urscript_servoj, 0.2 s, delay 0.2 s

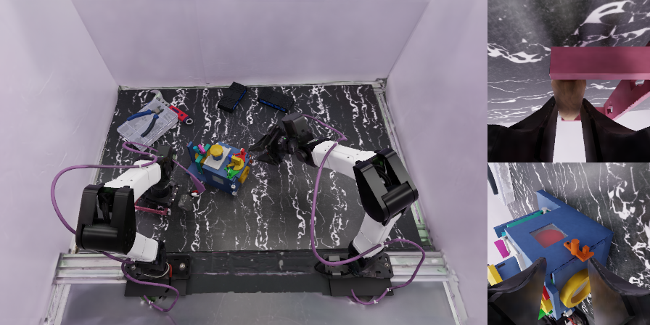R joints 29 102 60 0 -19 69, 355 -7 104, 45 62 -64, -30 -57 -76, 43. L joints -6 84 42 -49 -15 96, 223 357 38, 1 26 -97, -98 21 4, 21. Camera -178 29 962, 50 1 -87, -1 -100 -1
servoj([0.5073, 1.7753, 1.0445, -0.0030, -0.3281, 1.1981]) # right
rq_move(128) # right
servoj([-0.1111, 1.4633, 0.7333, -0.8568, -0.2668, 1.6674]) # left
rq_move(193) # left

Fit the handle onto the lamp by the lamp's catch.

servoj([-0.1097, 1.4489, 0.7490, -0.8758, -0.2662, 1.6593]) # left
rq_move(255) # left
